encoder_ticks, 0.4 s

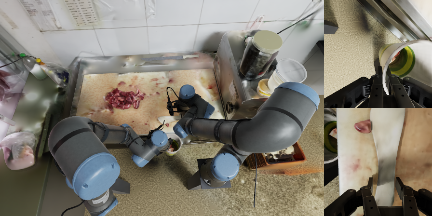R joints -46 -91 -141 -38 90 -53, 341 -187 15, 0 0 -100, 99 10 0, 45. L joints -140 -107 -140 -16 90 -91, 160 -69 -41, 9 -10 -99, 64 -75 13, 8. Camera -125 -44 1058, 46 -2 -89, -5 -100 -1
1521,1016,441,1612,3076,1450,45,451,833,450,1871,3074,1009,8

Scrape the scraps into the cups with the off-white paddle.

1526,1023,435,1611,3076,1460,6,451,833,450,1871,3074,1009,0
